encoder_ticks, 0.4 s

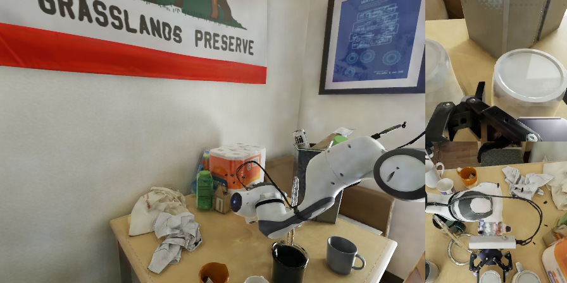R joints -9 69 16 -64 -81 97 -50, 719 -208 53, -5 -89 -46, -100 6 0, 87. Camera 257 577 573, 77 -60 -21, -61 -79 2
1948,2834,2231,1324,1126,3156,1483,87

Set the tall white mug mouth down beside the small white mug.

1949,2817,2234,1311,1127,3154,1481,88
